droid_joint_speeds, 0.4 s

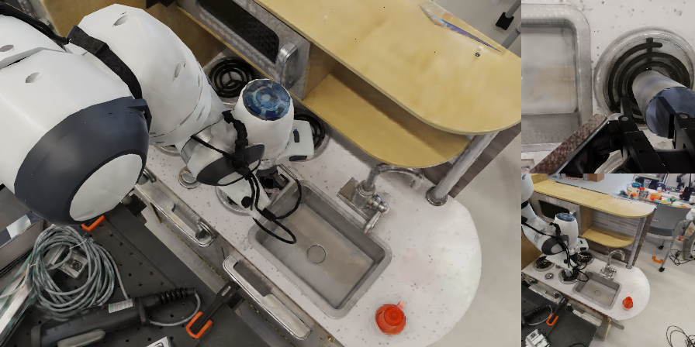R joints 2 49 1 -116 16 165 -18, 561 25 71, -1 9 -100, -10 99 9, 29. Camera 267 -284 1062, 29 29 -91, 71 -71 0

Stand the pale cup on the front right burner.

[0.01, -0.34, -0.03, -0.25, -0.01, -0.09, 0.00, 0.66]
